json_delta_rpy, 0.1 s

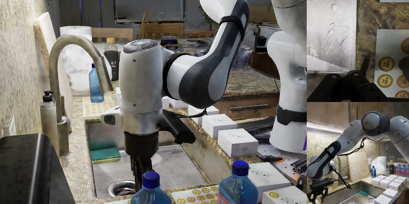R 633 170 18, 0 0 -100, 14 99 0, 40. Camera 875 772 459, -39 -87 -32, -91 41 0

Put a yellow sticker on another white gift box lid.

{}
